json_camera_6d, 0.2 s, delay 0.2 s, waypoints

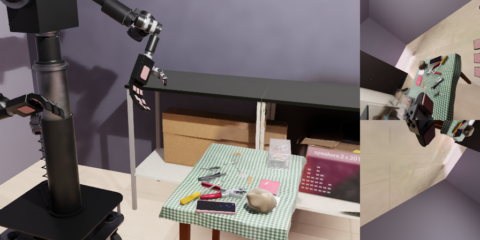R -628 42 1745, 86 47 20, 28 -9 -96, 117, tips -37 84 167, 70 211 227, 65 238 202, 64 257 170. L -97 -164 1994, 46 75 49, 22 -62 75, 117, tips -34 -91 164, 54 -218 212, 51 -245 187, 46 -262 153. Base. Camera 945, 0 -94 -34
{"right": {"position": [-0.628, 0.042, 1.745], "rotation": [0.432, -0.877, 0.211, 0.276, -0.095, -0.957], "gripper": 0.117, "thumb": [-0.037, 0.084, 0.167], "index": [0.070, 0.211, 0.227], "middle": [0.065, 0.238, 0.202], "ring": [0.064, 0.257, 0.170]}, "left": {"position": [-0.097, -0.164, 1.994], "rotation": [-0.863, 0.234, 0.448, 0.220, -0.624, 0.750], "gripper": 0.117, "thumb": [-0.034, -0.091, 0.164], "index": [0.054, -0.218, 0.212], "middle": [0.051, -0.245, 0.187], "ring": [0.046, -0.262, 0.153]}, "base": [0.000, 0.000, 0.000]}

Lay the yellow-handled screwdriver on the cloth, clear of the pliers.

{"right": {"position": [-0.628, 0.060, 1.752], "rotation": [0.433, -0.876, 0.212, 0.273, -0.096, -0.957], "gripper": 0.117, "thumb": [-0.037, 0.084, 0.167], "index": [0.068, 0.210, 0.227], "middle": [0.065, 0.238, 0.202], "ring": [0.064, 0.257, 0.170]}, "left": {"position": [-0.097, -0.148, 2.003], "rotation": [-0.872, 0.241, 0.426, 0.205, -0.610, 0.766], "gripper": 0.117, "thumb": [-0.034, -0.091, 0.164], "index": [0.054, -0.218, 0.212], "middle": [0.051, -0.245, 0.187], "ring": [0.047, -0.262, 0.153]}, "base": [0.000, 0.000, 0.000]}
